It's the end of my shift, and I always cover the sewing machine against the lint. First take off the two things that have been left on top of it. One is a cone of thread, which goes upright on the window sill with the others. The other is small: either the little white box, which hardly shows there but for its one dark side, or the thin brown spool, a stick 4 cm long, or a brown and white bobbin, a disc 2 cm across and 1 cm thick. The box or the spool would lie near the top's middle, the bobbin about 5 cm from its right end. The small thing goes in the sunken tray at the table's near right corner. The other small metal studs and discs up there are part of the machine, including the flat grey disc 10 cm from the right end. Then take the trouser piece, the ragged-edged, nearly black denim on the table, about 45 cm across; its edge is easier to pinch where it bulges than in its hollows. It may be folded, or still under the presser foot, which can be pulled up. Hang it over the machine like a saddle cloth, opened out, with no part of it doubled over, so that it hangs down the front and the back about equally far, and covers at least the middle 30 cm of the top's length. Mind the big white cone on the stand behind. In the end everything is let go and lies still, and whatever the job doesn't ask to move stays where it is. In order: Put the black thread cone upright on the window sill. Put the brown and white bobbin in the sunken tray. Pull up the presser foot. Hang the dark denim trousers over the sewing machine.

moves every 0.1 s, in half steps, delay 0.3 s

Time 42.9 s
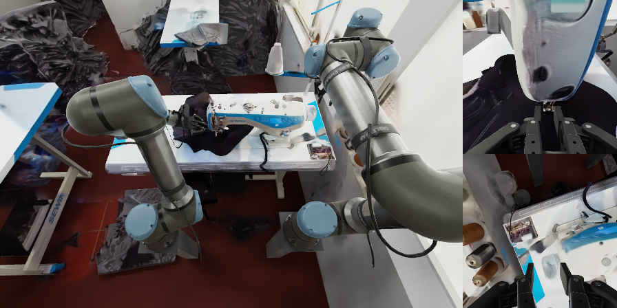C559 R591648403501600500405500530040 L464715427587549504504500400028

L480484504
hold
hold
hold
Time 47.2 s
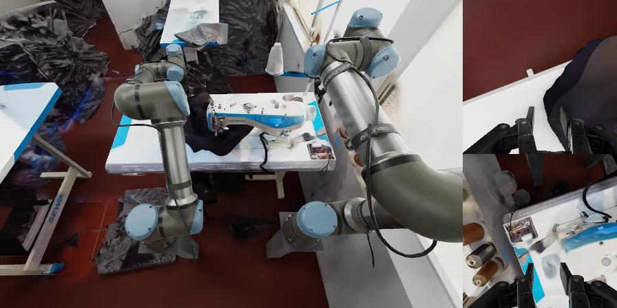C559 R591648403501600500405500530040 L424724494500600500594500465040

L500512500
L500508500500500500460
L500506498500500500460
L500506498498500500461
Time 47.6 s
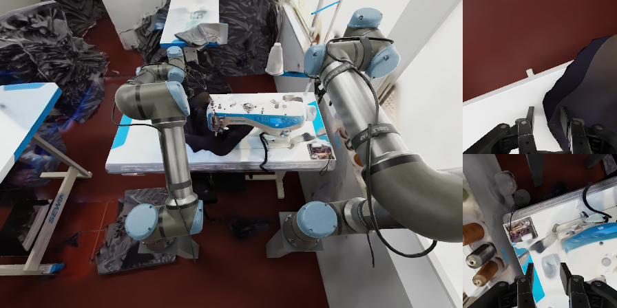C559 R591648403501600500405500530040 L424727494500600500594500465040

L500502496498500498476
L500502496498500498490
L500500496498500498490
L498498498498500500490
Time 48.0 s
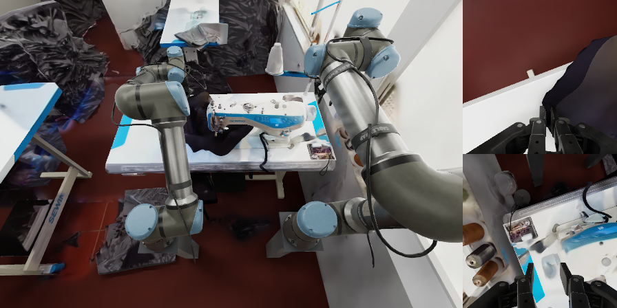C559 R591648403501600500405500530040 L424726494500600501594501465010

hold
hold
hold
hold
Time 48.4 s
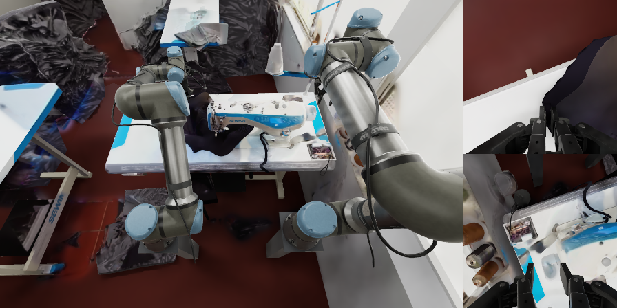C559 R591648403501600500405500530040 L424727493500600500594500465010

L496496500
L494488499
L477478494
L465468489
L465472489
L475482492
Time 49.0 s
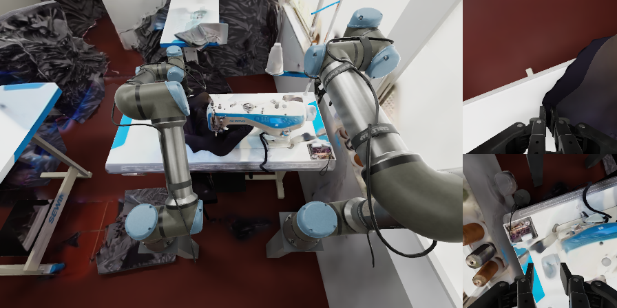C559 R591648403501600500405500530040 L424726493500600499593499464010

L484490495
L486490495
L488492497
L490492497
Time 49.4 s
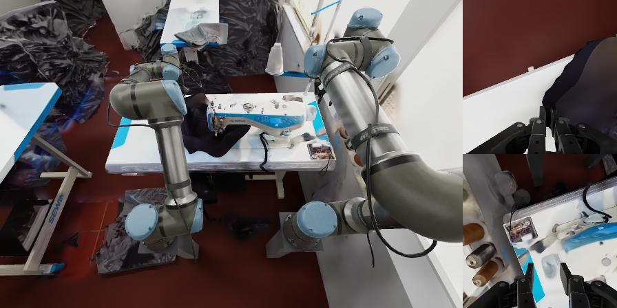C559 R591648403501600500405500530040 L418723492500600499593499465010

L490492497
L490492497
L490494499
L492494499
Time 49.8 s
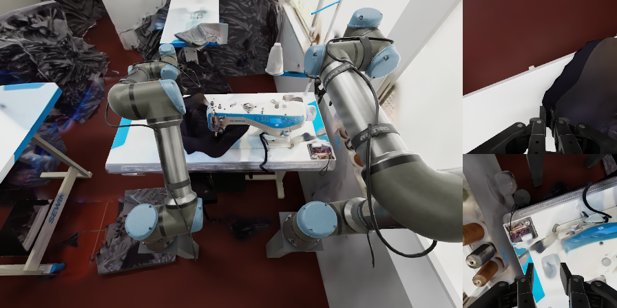C559 R591648403501600500405500530040 L416722491500600499593499465010

L486488497
L479480494
L484484495
L492490497
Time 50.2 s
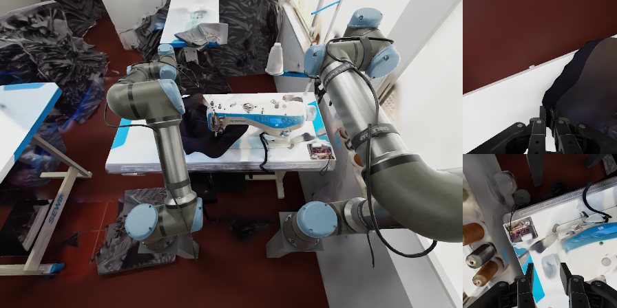C559 R591648403501600500405500530040 L415722490500600499593499464010

L498498500
L500500500
hold
hold
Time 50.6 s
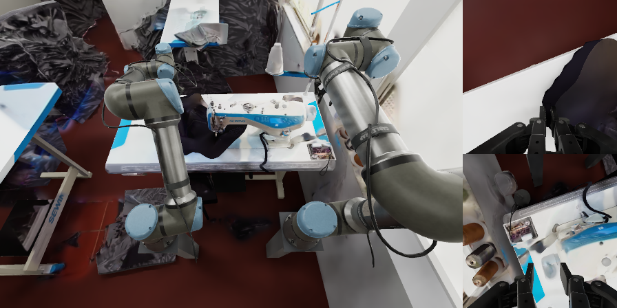C559 R591648403501600500405500530040 L412720490500600499593499465010

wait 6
L464498497500494500490
L372498483500480500490
L257496455500460500490
L178496417502446500490
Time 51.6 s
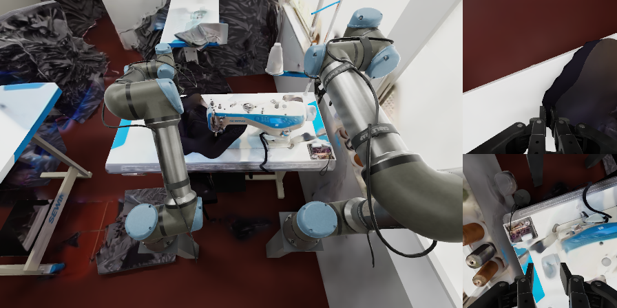C559 R591648403501600500405500530040 L412720490500600499594500465010

L280496435502462500490
L290498420500462500490
L308498412500464500490
L301498405500462500490
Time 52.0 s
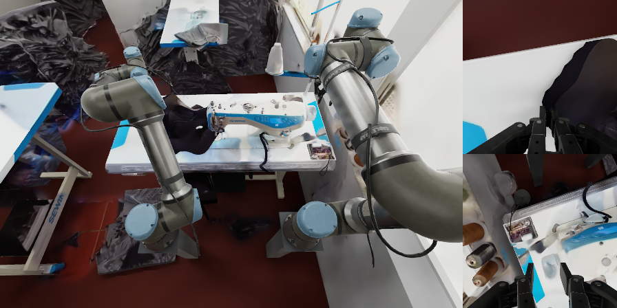C559 R591648403501600500405500530040 L371720480500600500599500488010

L412498453500484500490
L477498490
hold
hold
